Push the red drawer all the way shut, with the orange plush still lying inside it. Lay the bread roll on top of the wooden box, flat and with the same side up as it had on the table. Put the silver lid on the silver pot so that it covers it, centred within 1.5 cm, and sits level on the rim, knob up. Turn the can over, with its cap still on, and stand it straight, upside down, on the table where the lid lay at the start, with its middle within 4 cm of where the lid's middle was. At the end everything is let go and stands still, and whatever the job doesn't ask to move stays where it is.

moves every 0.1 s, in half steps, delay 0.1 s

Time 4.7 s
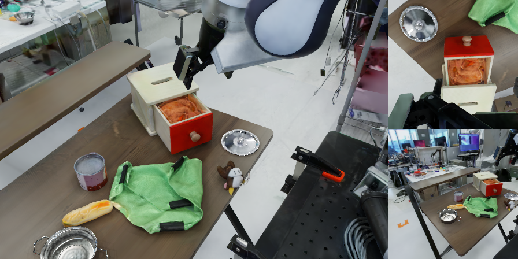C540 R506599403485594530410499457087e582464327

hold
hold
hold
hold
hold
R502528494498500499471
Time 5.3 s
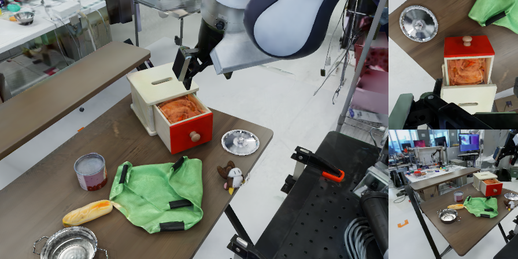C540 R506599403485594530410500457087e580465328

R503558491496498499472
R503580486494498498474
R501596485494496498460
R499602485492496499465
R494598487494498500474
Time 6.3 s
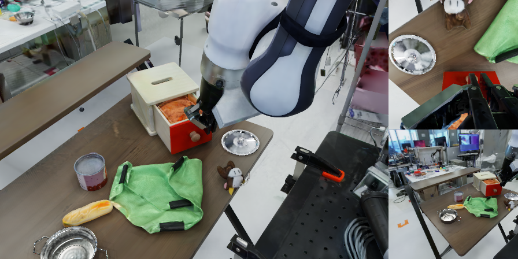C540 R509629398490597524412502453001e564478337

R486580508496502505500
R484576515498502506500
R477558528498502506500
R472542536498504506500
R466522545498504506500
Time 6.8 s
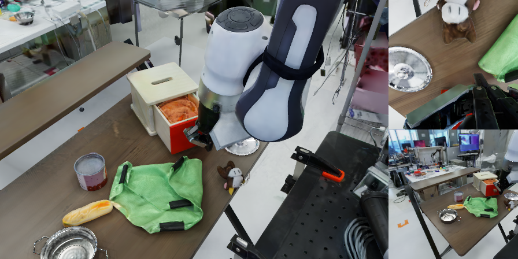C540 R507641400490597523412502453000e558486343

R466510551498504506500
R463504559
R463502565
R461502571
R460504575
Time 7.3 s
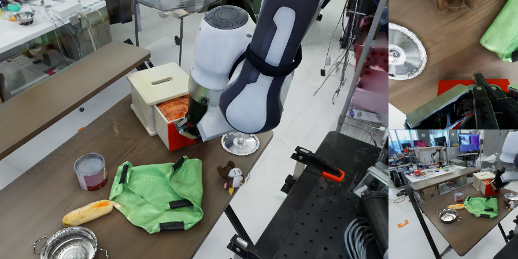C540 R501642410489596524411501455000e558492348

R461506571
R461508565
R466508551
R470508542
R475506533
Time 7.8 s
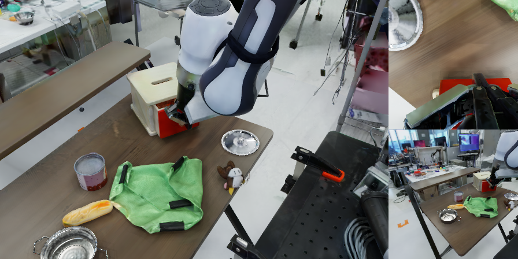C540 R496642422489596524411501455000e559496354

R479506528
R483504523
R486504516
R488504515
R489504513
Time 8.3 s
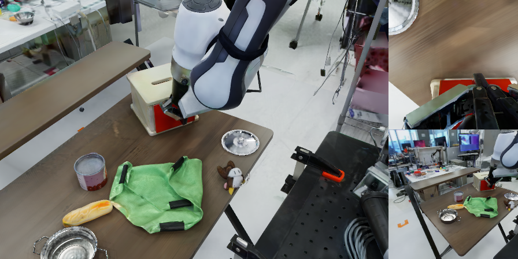C540 R493642426489596525411501455000e559499356

R489502513
R490502511
R490502509
R492502505
R493502502495498502500
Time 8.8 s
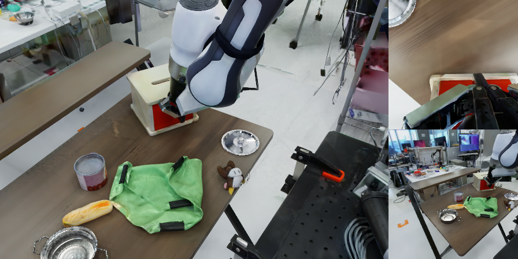C540 R492642428489596525411501455000e559500357

R496502500495498502500
R496502500
hold
hold
hold
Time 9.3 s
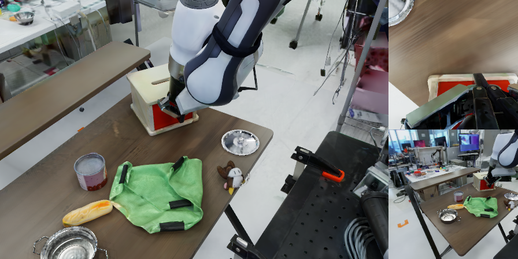C540 R492643428488597522411500454000e559501358

hold
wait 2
R517478477498500499500
R537460452498498499500
R566454448491494495514
R594452447486492491512
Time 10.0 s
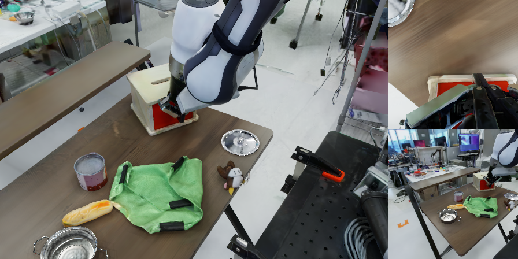C540 R493641426488597521412499453002e562499359

R594458458485492490509
R607466465485492490507
R609476464486494491506
R600482460488494493507
R601490457486494491508
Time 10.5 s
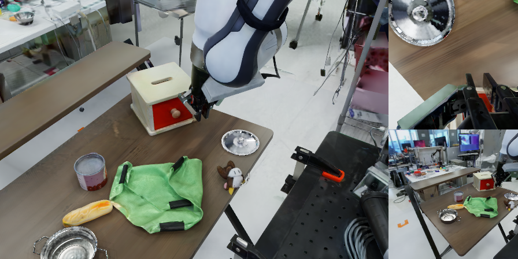C540 R509638424492599513414500449019e571492360

R597494457486492491508
R592496459486494491506
R569492464489496494500
R557496466491496495509
R550498467491496495509
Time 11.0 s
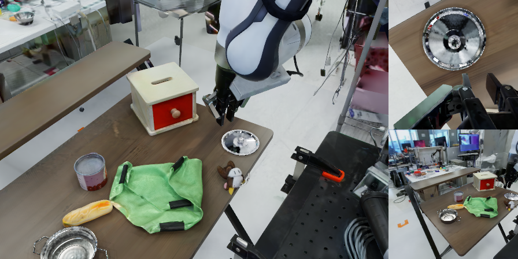C540 R521640422495600506416499446029e577489362

R546500468492496493507
R543500469494496493500
R540500472493496495500
R536500473493498495500
R535500475495498496500
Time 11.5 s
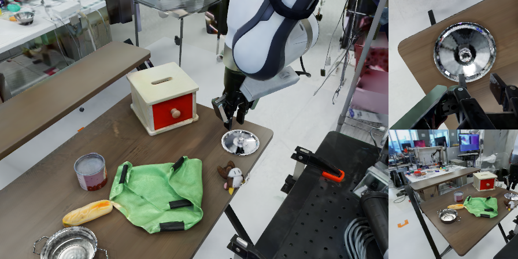C540 R526641421498600502417499444036e579489363

R534502476495498496500
R532502476495498496500
R528500476
R521498478
R517498478
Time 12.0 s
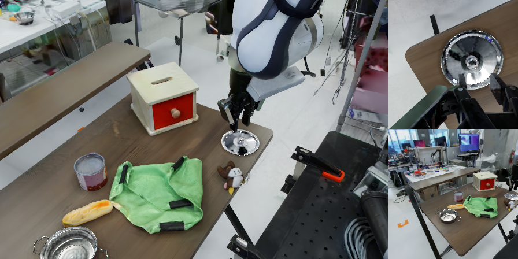C540 R530642420499600501418499443036e581489364

R515498478
R515498478
R514498480
R513496481
R509492488
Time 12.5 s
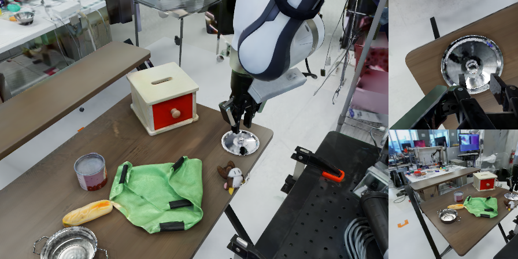C540 R531643418500600499418499443036e581489364

R507490494
R503488499
R500492500
hold
hold
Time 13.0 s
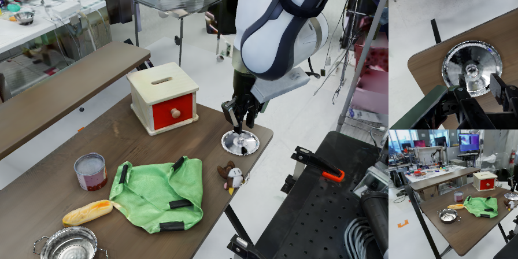C540 R531642417500600500418500443036e581488363

hold
R499504502
R497504501
R497504501
R497504501
R497504501
R497504501
R497504501
R497518503
R495532507
R495544507
R493552512
R494550517
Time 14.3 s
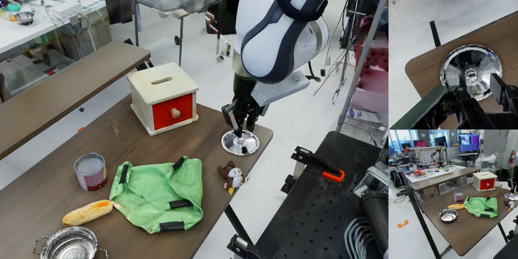C540 R532645416500600498418499443036e581489364

R495548519
R494540521
R495534519
R495528519
R495522519
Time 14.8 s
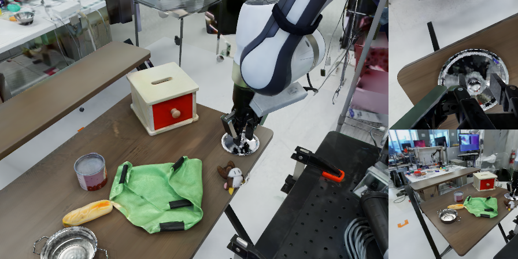C540 R531651416499600497417498444036e580494367

R495516519
R496512518
R496510518
R498508516
R497508514503498497464
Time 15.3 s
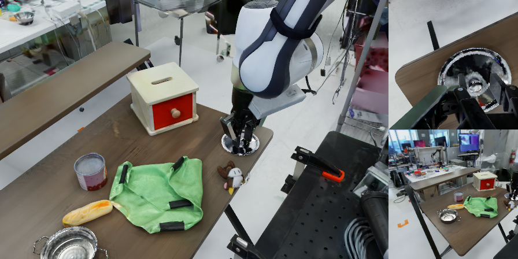C540 R531652417499600498417498444036e579495368

R498506510503498499464
R499506504501500498467
R501506498500500500476
R503508497498500499483
R503508497498500499483
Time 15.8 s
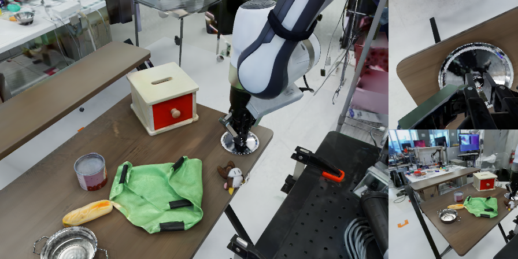C540 R530652419500600500418500443017e577495367

R503508497498500499483
R503508497
R503508497
R503508497
R503506497
R487472482498498499490
R471438468
R448412445498494499490
R430388425498492499490
R431388415499490497490
R439398411497492497490
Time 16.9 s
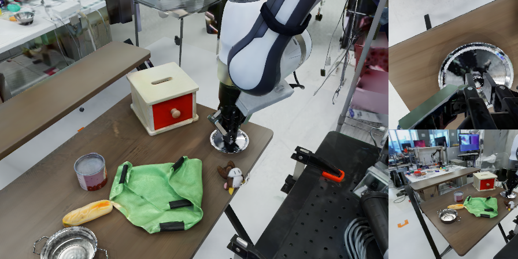C540 R519644413498600501420499440017e575492363

R453414414497492497490
R456432418497494497490
R458446418497494497490
R455452419497496497490
R451458418497496497490
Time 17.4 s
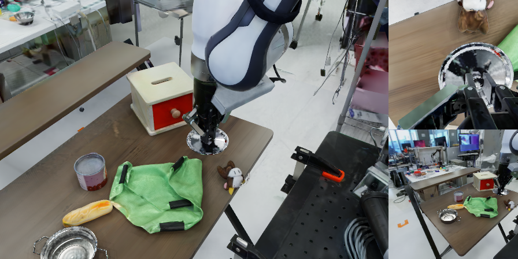C540 R506636400498600501423499436017e571486355

R450462417497496497490
R450464422497496497490
R447466423498494495490
R444468426498494495490
R442468432498494495490
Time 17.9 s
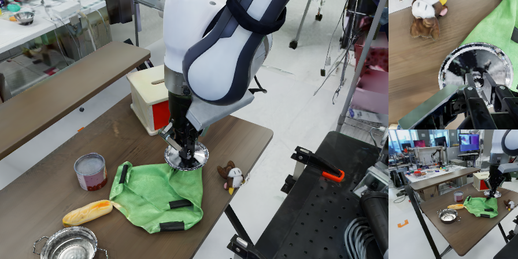C540 R494635387498600500426499433017e566485350

R440472433497494497490
R438474432499494497490
R439480435499494497490
R435484433497494497490
R433486433498494495490
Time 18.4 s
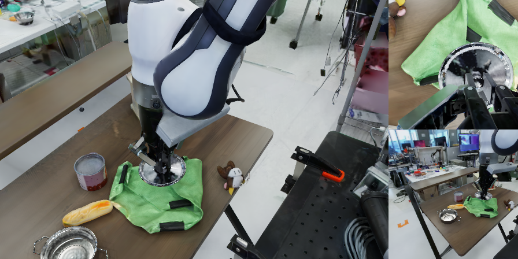C540 R482633374498600500428499430017e560486345

R434486437498494495490
R432486436500494496490
R432488436499494497490
R435488440499494497490
R454488457
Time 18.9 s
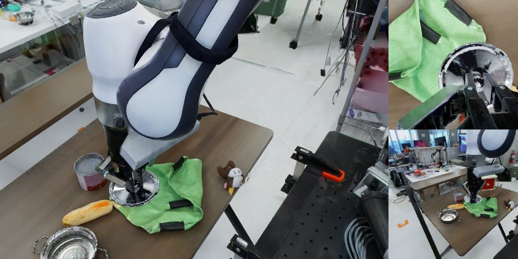C540 R469633362498600500431499427017e554489341

R460486464
R468486471
R470484472498498495490
R474484473
R477484475
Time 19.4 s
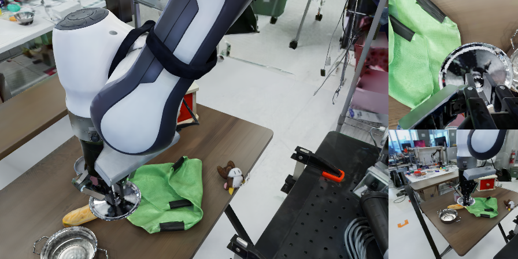C540 R462634356499600500432499427017e551491338

R480484478499498497490
R484484481
R485482482
R485482482497498497490
R487482482
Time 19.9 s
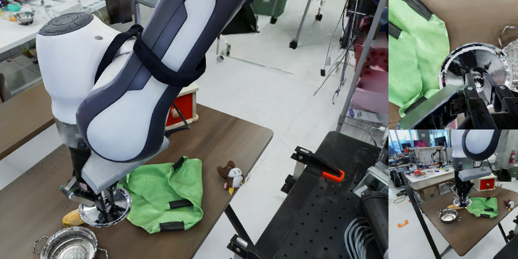C540 R458634354498600500433499426017e549493337

R492482486
R496482488
R499482491
R501482492
R503482492
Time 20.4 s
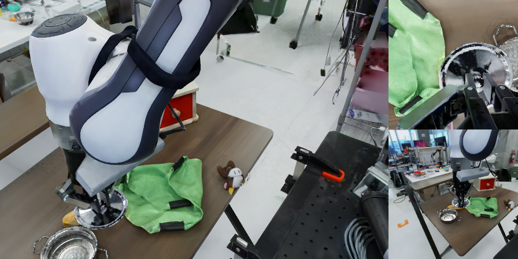C540 R457634353498600500433499426017e548493337

R503482492
R503482492
R502484494
R505488498
R506490500
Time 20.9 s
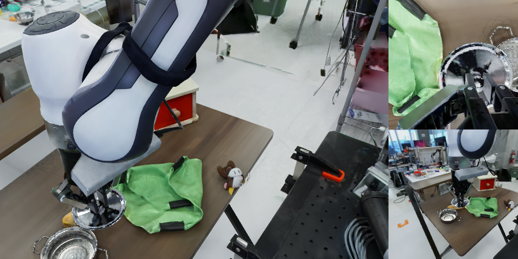C540 R457632352500600500434500425017e548493337

R506494502
R506496500
R506498496
R506500496
R507500494
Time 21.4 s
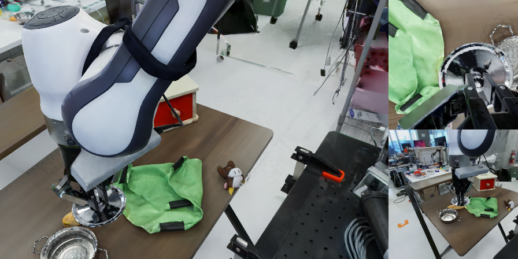C540 R457632352500600499433499426017e549493337

R506500496
hold
hold
hold
hold
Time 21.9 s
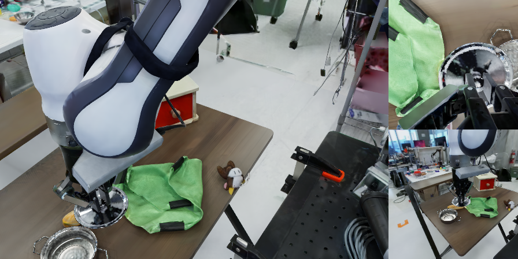C540 R458631352500600499433500426017e549492337

R497502501
R497502501
R497502501
R496502500
R497502503
R480508486502512501490
R464516470502528501490
R448524455502542501490
R434530448502548501490
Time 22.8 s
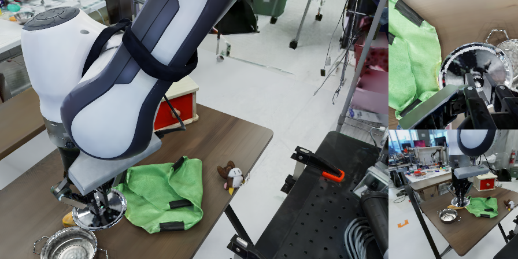C540 R456631348500600498427499432017e548493335

R429540450502552501490
R432544458503550499490
R447540476503540499490
R455544488503532499490
R463544495503528497490
